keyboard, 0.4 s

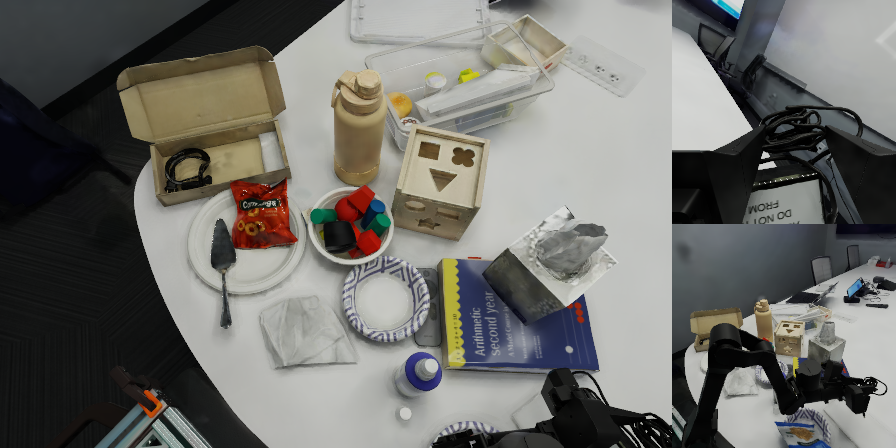R 379 588 -14, 99 -3 11, 8 -45 -89, 51. Camera 761, 0 90 43, 100 0 0

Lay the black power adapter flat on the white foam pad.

> d4 f21 s35 e5 l1 x41
